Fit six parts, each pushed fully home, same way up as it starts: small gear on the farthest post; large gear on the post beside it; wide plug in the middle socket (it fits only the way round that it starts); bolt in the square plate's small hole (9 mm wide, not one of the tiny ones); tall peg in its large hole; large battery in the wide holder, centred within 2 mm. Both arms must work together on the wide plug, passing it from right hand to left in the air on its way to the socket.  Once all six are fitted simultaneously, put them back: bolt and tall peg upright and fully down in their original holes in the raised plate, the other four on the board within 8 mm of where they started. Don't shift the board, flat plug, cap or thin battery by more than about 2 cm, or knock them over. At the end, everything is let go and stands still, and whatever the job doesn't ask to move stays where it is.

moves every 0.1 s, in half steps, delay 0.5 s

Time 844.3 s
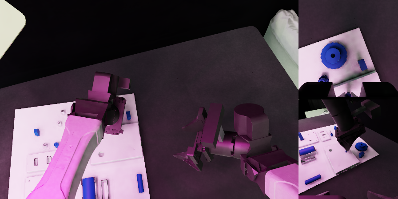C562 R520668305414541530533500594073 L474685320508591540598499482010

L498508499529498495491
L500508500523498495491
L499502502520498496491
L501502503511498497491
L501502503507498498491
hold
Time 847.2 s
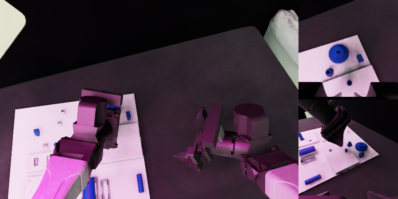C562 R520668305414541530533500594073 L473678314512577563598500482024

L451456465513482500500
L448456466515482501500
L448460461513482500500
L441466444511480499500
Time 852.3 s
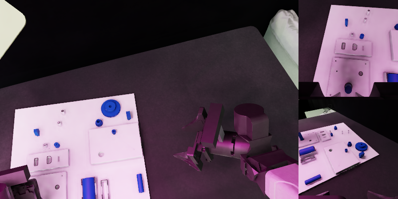C562 R520668305414541530533500594073 L431676268484578560597501526028

L498520512
L498520512498500499500
L498524512
L499528510496500499500
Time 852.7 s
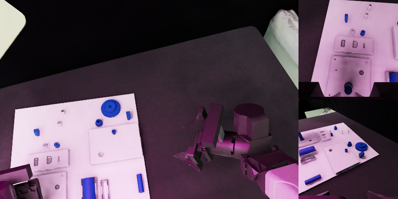C562 R520668305414541530533500594073 L431679268484580557597501526028

L499520510
L499514510
L499510508
L499510508
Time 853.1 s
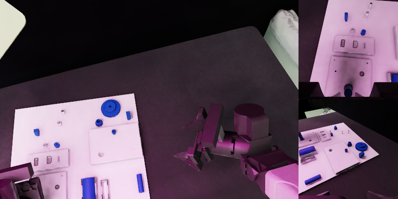C562 R520668305414541530533500594073 L431681268485581556597501526028

L499510508
L499510508
L501508504
L501504504
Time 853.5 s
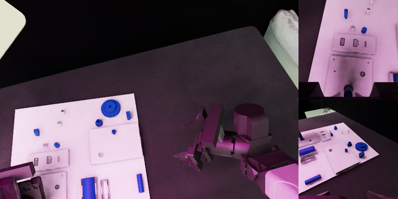C562 R520668305414541530533500594073 L431683269485582555597501526028

hold
hold
hold
hold
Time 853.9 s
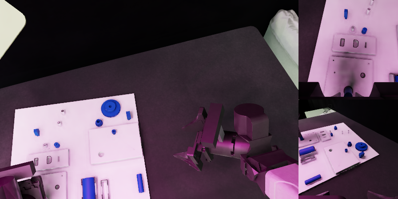C562 R520668305414541530533500594073 L430683269485582555597501526028

hold
hold
hold
hold
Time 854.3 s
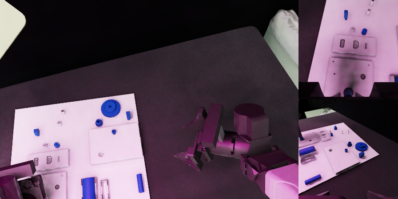C562 R520668305414541530533500594073 L430684270485582555597501526028

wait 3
L501502498498500499472
L501502498498500499472
L501502498498500499485
L501502498498500499487
L501502498498500499487
L501502498498500499487
L499488502504500501490
L500474506509500503490
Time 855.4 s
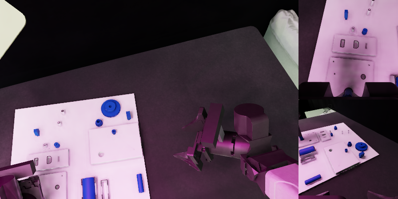C562 R520668305414541530533500594073 L430684270485582555597501526014

L499458508516500503490
L497442509520500504490
L496434511523500506490
L497434514525500506490
L505424516527502507490
L510412520529504508490
L530422537521510505490
L550438553513516504490
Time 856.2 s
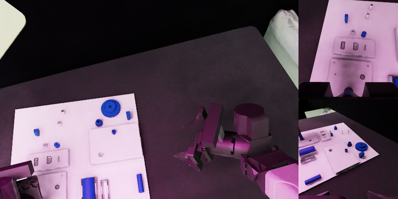C562 R520668305414541530533500594073 L430680270484579559597501526014

L562456561506518502490
L563480557496518501490
L558494553489514501490
L558496553487514500490
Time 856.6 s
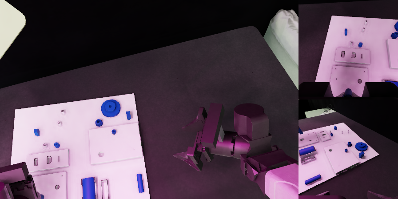C562 R520668305414541530533500594073 L431671272483572567597501524014

L540492537493510502490
L541490535494510500490
L546490539491512501490
L558490553489516501490
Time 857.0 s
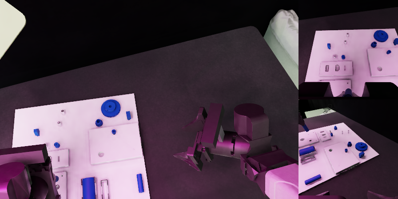C562 R520668305414541530533500594073 L442665283491570570599501512014

L547492541494512500490
L547500535492514499490
L549506535487516500490
L556508546485518499490
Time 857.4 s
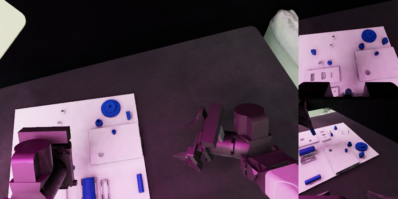C562 R520668305414541530533500594073 L450666290497574567600501503014

L546524532483514501490
L532534511483512501490
L514540496482508503490
L506532496487506502490
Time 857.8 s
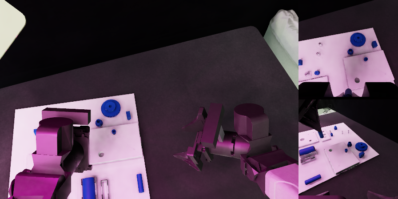C562 R520668305414541530533500594073 L458666297502577564600501495014

L503522499491504501490
L501512503
L501508504497502501490
L503510505
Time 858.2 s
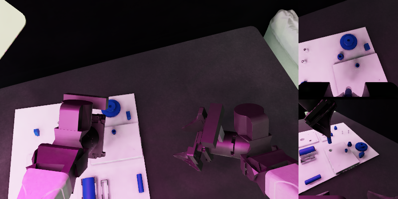C562 R520668305414541530533500594073 L466670304506582557599500489014

L503512505497502501490
L501512504
L498510506497502501490
L500502506
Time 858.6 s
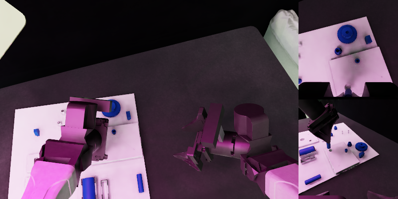C562 R520668305414541530533500594073 L466676303506586550599500488014

L500498506
L500492506
L500490506
L500490506
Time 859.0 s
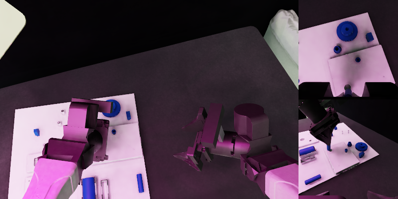C562 R520668305414541530533500594073 L466679303506588548599500488014

L500492506
L501494504
L501496503
hold
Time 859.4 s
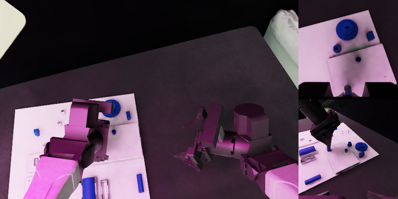C562 R520668305414541530533500594073 L466680303506588547599500488014

hold
L499502504
L498508506499498502490
L498512506
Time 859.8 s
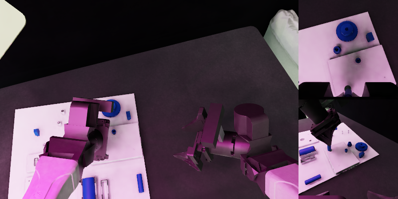C562 R520668305414541530533500594073 L466680303506588547599500487014

L499514504497498501490
L497514503
L499512504
L499510502
L499510502
L499510502
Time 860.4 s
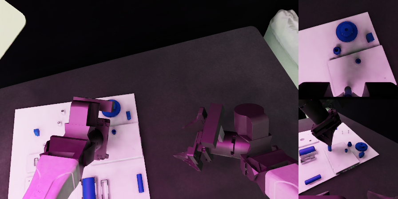C562 R520668305414541530533500594073 L466680304506588547599500487014

L497510501
L497510501
L497510501
L500508500
L500510500
L500508500
L500508500
L501508498
L500506494
L500498494
L500498494
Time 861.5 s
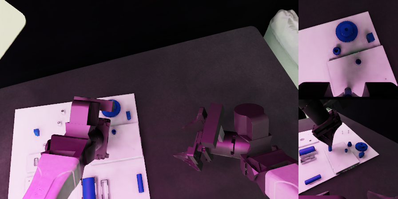C562 R520668305414541530533500594073 L466681304506588547599500487014

L497498495505500497490
L497500497515500494490
L497504495519502494490
L498508493518502496490
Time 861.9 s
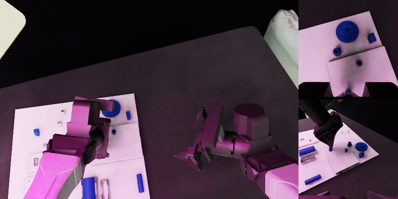C562 R520668305414541530533500594073 L466682305505588547599501487014

L497510495514502496490
L499512496511502497490
L499504497508502496490
L499504497
L499504497
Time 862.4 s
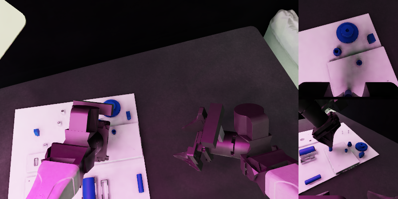C562 R520668305414541530533500594073 L466683304506585552599501487014

L499504497
L499504497
L499504497
L499504497
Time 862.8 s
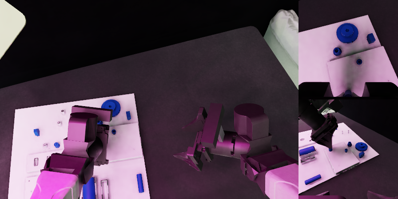C562 R520668305414541530533500594073 L466684304507582557599500487014

L499504497
L500502500500500500515
L500500500500500500515
L500500500500500500515
hold
L501472504507500498500
L502450507513500498500
L501428509520500498500
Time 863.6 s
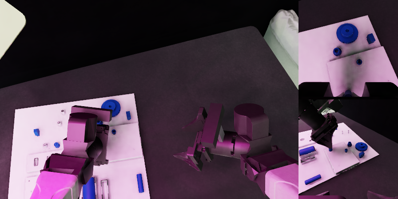C562 R520668305414541530533500594073 L466684304507582557599500487022

L501408511524500498500
L501402511527500496500
L501410509524500498500
L494438479503492497504
L487462451484486497500
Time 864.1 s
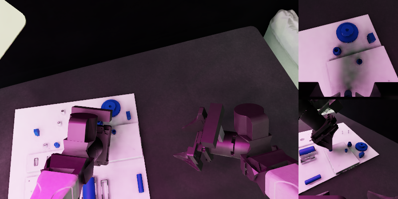C562 R520668305414541530533500594073 L466684304507582557599500488029

L481474424468478496509
L474474413461474496506
L470468408459470497509
L468468407461470497505
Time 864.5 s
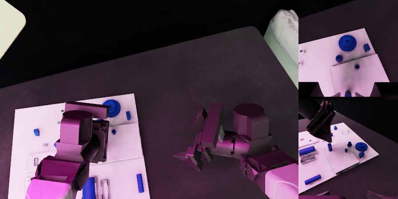C562 R520668305414541530533500594073 L466674305508577564599500488029

L475468428471478499500
L479478436473480499500
L482484447475482500500
L482488454477484501500
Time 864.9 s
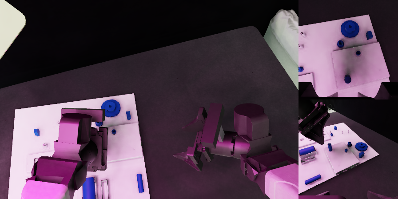C562 R520668305414541530533500594073 L465675295505586550600496496039

L484490467483488501500
L486500478487492502500
L491506489489494501500
L492508497493496502500
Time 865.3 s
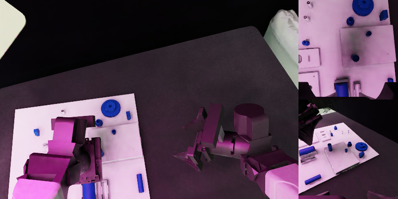C562 R520668305414541530533500594073 L462675284502594533600495508043

L494506500495498503500
L493504502496498501500
L492504504497498501500
L492504504495498503500
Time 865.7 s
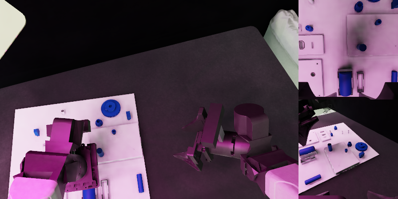C562 R520668305414541530533500594073 L461675279500597524599496514043

L494498506
L494492506
L493486508
L495482509
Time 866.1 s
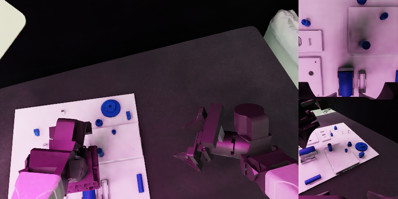C562 R520668305414541530533500594073 L460679277500598519599497515043

L494482511
L494482511506498502500
L495486509
L494490504
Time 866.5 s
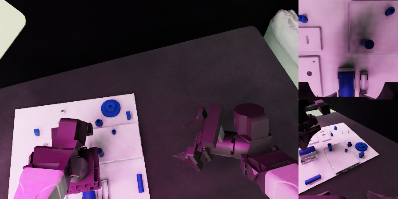C562 R520668305414541530533500594073 L460681277500599515599498515043

L495492503
L497492501
L499494502
L502494501
